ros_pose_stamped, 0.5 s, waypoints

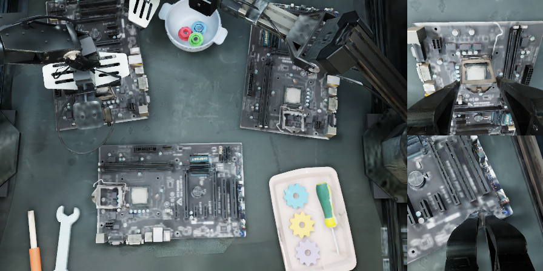R 338 153 16, 14 57 -81, 97 -24 0, 0. L 133 196 70, -2 3 -100, -19 98 3, 47. Camera -122 2 865, 19 -3 -98, 0 -100 3
right_pose: {position: {x: 0.3382, y: 0.1527, z: 0.0161}, orientation: {x: -0.748, y: -0.588, z: -0.243, w: 0.190}}
right_gripper: {position: 0.0000}
left_pose: {position: {x: 0.1332, y: 0.1961, z: 0.0704}, orientation: {x: 0.098, y: -0.995, z: -0.014, w: 0.008}}
left_gripper: {position: 0.0471}

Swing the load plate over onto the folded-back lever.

right_pose: {position: {x: 0.3386, y: 0.1502, z: 0.0104}, orientation: {x: -0.749, y: -0.592, z: -0.236, w: 0.183}}
left_pose: {position: {x: 0.0824, y: 0.1903, z: 0.0522}, orientation: {x: 0.087, y: -0.996, z: -0.020, w: 0.010}}
left_gripper: {position: 0.0399}
